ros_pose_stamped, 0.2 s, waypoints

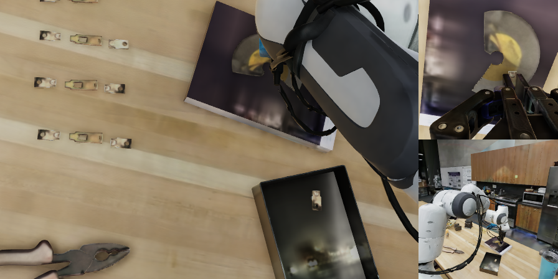R 609 -111 35, 3 0 -100, 99 -12 3, 11. Camera 297 206 695, 27 -27 -92, -7 -96 26
pose: {position: {x: 0.6085, y: -0.1110, z: 0.0346}, orientation: {x: 0.749, y: 0.662, z: 0.012, w: 0.011}}
gripper: {position: 0.0112}

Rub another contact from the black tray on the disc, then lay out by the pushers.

pose: {position: {x: 0.5937, y: -0.1218, z: 0.0276}, orientation: {x: 0.844, y: 0.536, z: -0.004, w: 0.000}}
gripper: {position: 0.0000}
